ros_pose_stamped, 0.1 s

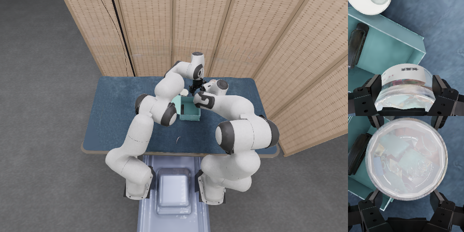R 519 -186 177, 21 14 -97, 49 -87 -2, 65. L 609 -136 176, -23 -13 -96, 48 -88 1, 65. Camera -144 12 1230, 46 2 -89, 6 -100 1
right_pose: {position: {x: 0.5188, y: -0.1860, z: 0.1774}, orientation: {x: -0.960, y: -0.249, z: -0.120, w: 0.039}}
right_gripper: {position: 0.0653}
left_pose: {position: {x: 0.6085, y: -0.1358, z: 0.1760}, orientation: {x: 0.960, y: 0.245, z: -0.127, w: 0.038}}
left_gripper: {position: 0.0650}

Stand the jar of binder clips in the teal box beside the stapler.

right_pose: {position: {x: 0.5208, y: -0.1432, z: 0.1922}, orientation: {x: -0.976, y: -0.152, z: -0.155, w: 0.023}}
right_gripper: {position: 0.0652}
left_pose: {position: {x: 0.5798, y: -0.1281, z: 0.1778}, orientation: {x: 0.976, y: 0.148, z: -0.158, w: 0.018}}
